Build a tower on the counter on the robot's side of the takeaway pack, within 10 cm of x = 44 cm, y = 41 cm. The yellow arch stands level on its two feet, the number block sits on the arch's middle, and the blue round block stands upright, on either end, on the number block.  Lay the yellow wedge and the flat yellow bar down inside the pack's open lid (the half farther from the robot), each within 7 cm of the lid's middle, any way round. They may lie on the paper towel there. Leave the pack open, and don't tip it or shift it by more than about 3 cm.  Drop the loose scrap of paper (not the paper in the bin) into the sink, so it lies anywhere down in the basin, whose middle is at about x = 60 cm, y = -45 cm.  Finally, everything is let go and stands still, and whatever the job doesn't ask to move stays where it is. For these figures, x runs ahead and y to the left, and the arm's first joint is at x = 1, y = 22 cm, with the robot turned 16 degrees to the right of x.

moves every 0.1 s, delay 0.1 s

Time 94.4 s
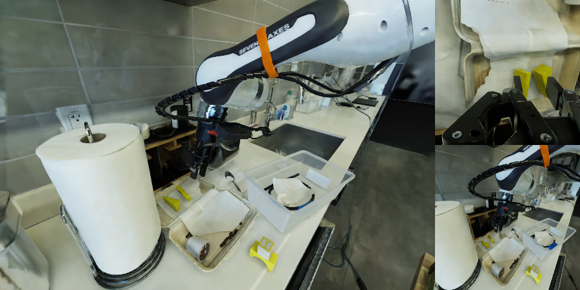C527 R490582357479595478439470427036e593484300

R544488492499504495500
R549487493499505494500
R539489493499504496500
R541489492499504496500
R543490492499505495500
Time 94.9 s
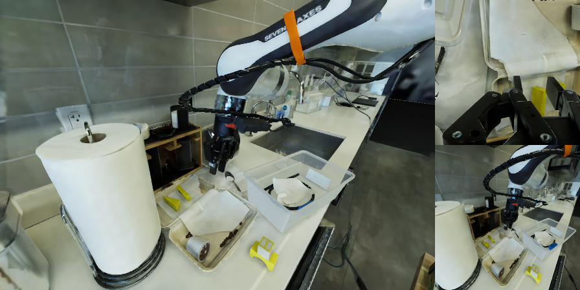C527 R504578357485596478433474431036e601478297

R548490492500505494500
R538491492500504496500
R539492492500504496500
R542494492499504495500
R548496493499505494500
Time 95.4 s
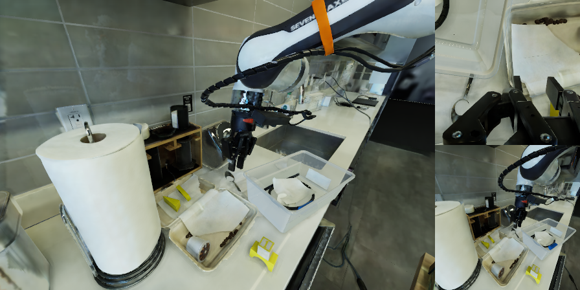C527 R518575357492597479427480435036e609474295

R537497494499504496500
R538499494499504496500
R541501494500504496500
R547503494500505495500
R537502494500504496500
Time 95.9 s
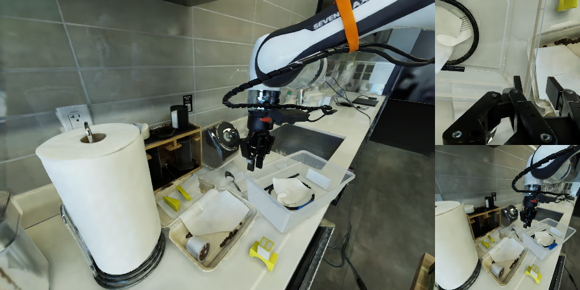C527 R534576357499598478421486440036e615471293

R538502494499504496500
R540503494499504496500
R546505495500505495500
R536504495500504497500
R537504494500504497500
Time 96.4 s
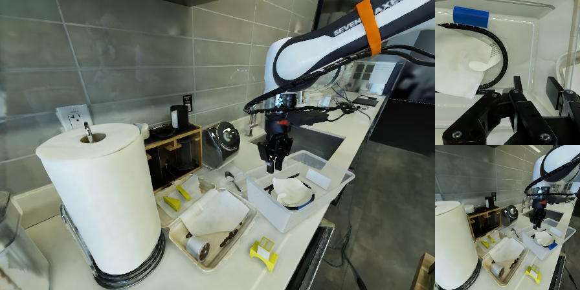C527 R547577358505597477417491445036e621469291

R539504494500504496500
R545506495500505495500
R534504495500504497500
R533508494500503498500
R530511492500503498500
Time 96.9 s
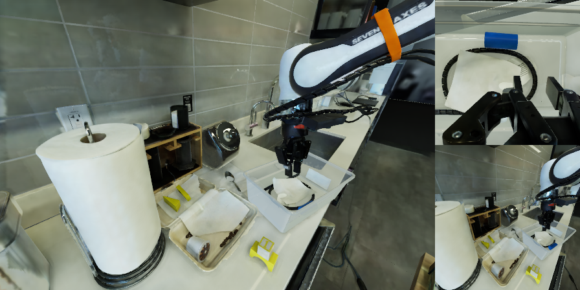C527 R563580357511596476413497450036e627468289

R529513492500503497500
R521511493
R514512494
R508513495
R505514496
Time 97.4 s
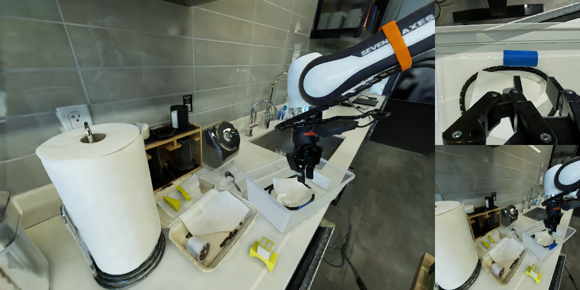C527 R571584355515595474412500452036e629467289

R504514497502500502500
R503513498502500502500
R502511499502500502500
R501511500503500503500
R500511500503500503500
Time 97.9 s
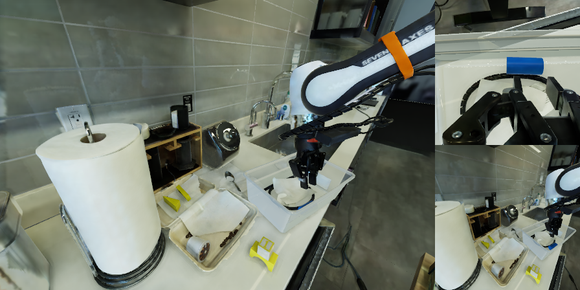C527 R574588354515595473412501453036e629467289

R500511500503500502500
R500508501502500502500
R498505502502500502500
R497503503502500503500
R497503503503500503500
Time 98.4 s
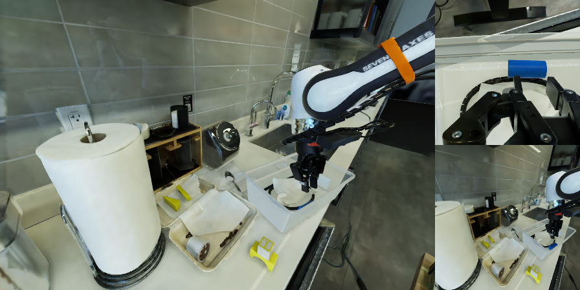C527 R575590353515595473412501453036e629467289

R497503503503500503500
R497503503502500503500
R498502501
hold
R498499499
R498499498
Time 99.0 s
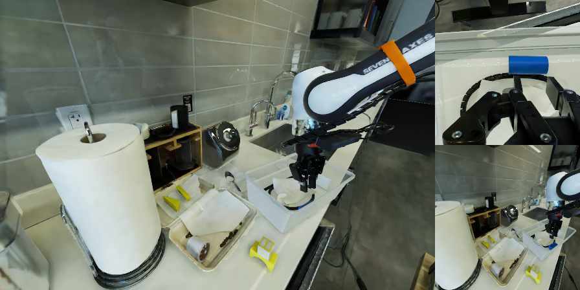C527 R574591354514596475411501454036e630467289

R498499498
R499499498
hold
hold
hold
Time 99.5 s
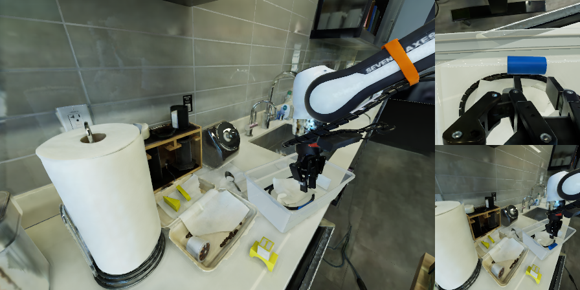C527 R574591354513596476412500453036e630467288

hold
R500509498500500500538
R502518496500500500538
R503527494500500500535
R504531493499500499526
R503528495499500499518
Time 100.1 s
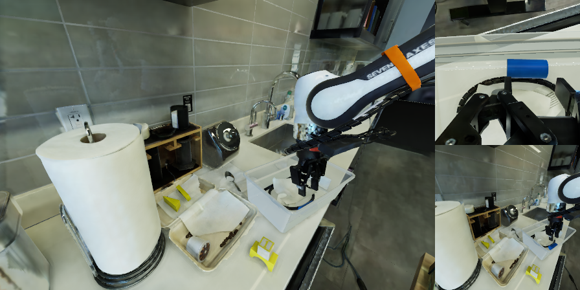C527 R575596352512596476412500453064e630467289

R502525497500500499509
R501522499
R500519500
R500516500
R500515501
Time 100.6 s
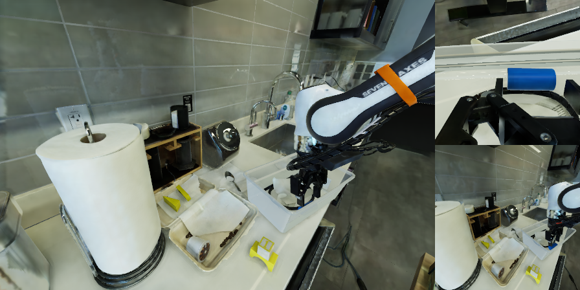C527 R576602350513596476412500453074e628468290

R500514501
R500514501
R500515500
R500513501
R500510501
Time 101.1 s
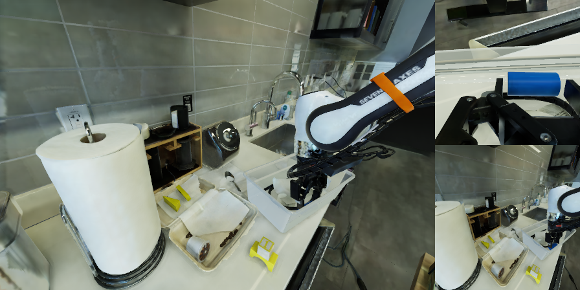C527 R576606349512596476412500453074e626468291

R499507502
R499505503
R498504503
R499504503
R499504503
R499503503
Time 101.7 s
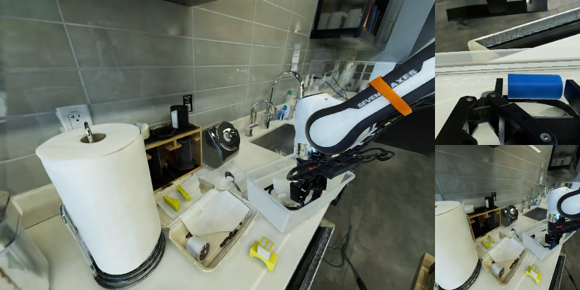C527 R576607349513596476412500453074e625468291

R498502503
R498500503
R498499503
R499498502
hold
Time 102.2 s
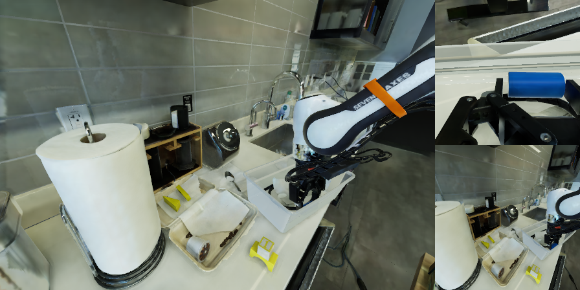C527 R576608350513596476412500453074e624469292

hold
hold
R501499498
R501499498
R501499498
R501499498
R501499498
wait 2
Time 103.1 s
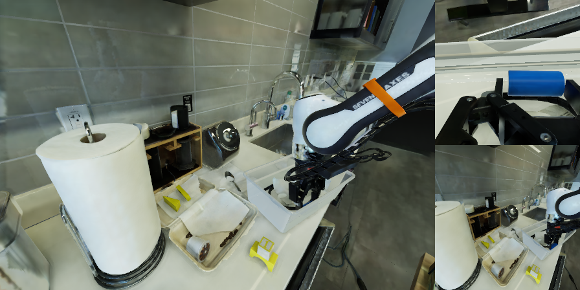C527 R576608350513596476412500453074e624469292

hold
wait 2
R500499500500500500460
R500499500500500500460
R500499500500500500460
R500499500500500500460
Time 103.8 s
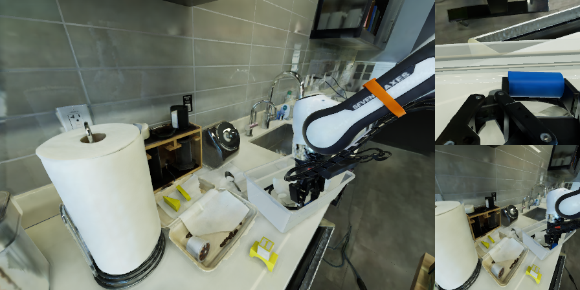C527 R576608349513596476412500453060e624469292

R500500500500500500460
R500500500500500500460
R500500500500500500460
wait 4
R498489502
R497478505
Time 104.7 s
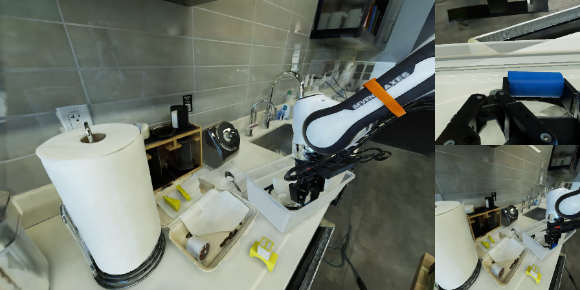C527 R576608349513596475412500453059e624469292

R495459506500503500490
R493445506501505500490
R490432499501510500490
R488425492502514500490
R480431480502519499490
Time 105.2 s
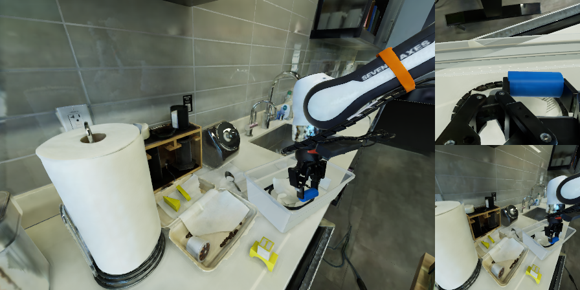C527 R573592350511596473410498457059e630467288

R474438470502522499490
R470459464502523498490
R468476462501522498490
R467488462501521498490
R477497472500516498490
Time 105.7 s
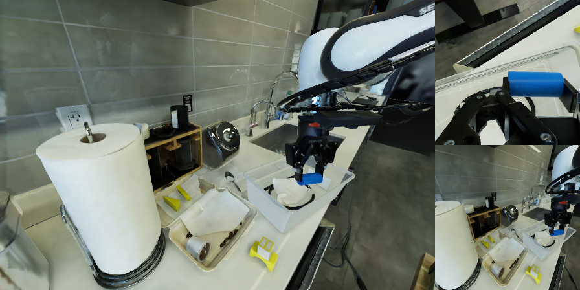C527 R562572340505596472402499480059e640466280

R477502471500516499490
R476505470500518499490
R471507466501520500490
R476507473502516500490
R475510471502516501490
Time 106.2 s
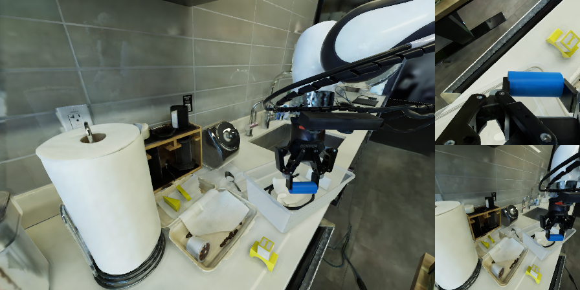C527 R552571329501595470400501498059e639466278

R474513470502518501490
R470515467502520501490
R477514473502516500490
R476516473502516500490
R475519472502518501490
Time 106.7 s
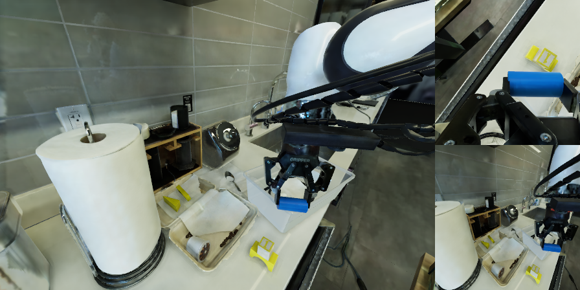C527 R542573318497596471401501516059e639466277

R471522470501520501490
R476521474501517500490
R476525474501517500490
R474528475501518500490
R471531472501519500490
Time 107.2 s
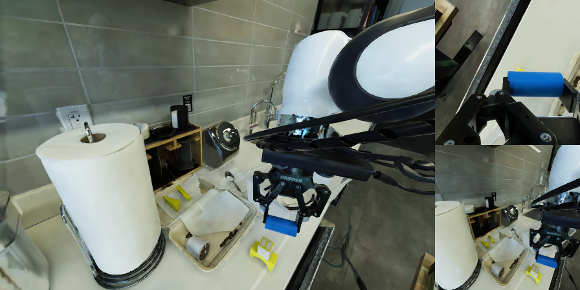C527 R533578308491596473406500533059e636466276

R476528477501516500490
R477532478501516500490
R478536480501516500490
R477541479501518500490
R483534484500514499490
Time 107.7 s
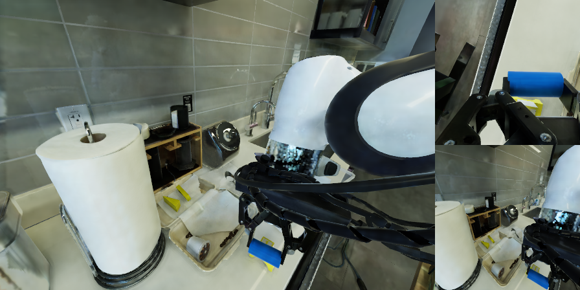C527 R524586299486596475413500549059e630466276

R486537486500512499490
R488537490500511500490
R489538492501511500490
R492531494501508500490
R495529496501507500490
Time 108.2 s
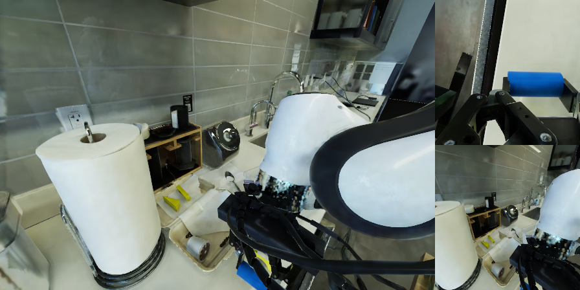C527 R519597294484596476419501559059e622467279

R497525498501505500490
R498523499501505501490
R499520499501504501490
R500519499502503501490
R501517500
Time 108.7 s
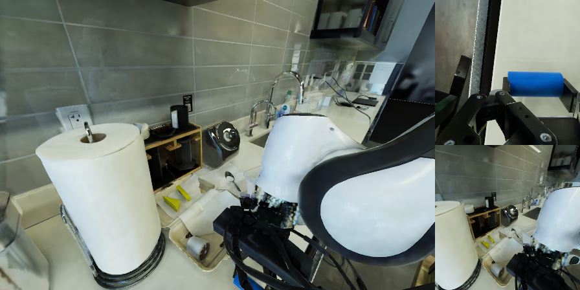C527 R518604293483596477422502562059e616469280

R501517500
R501514500
R501514500
R502515500
R502513500
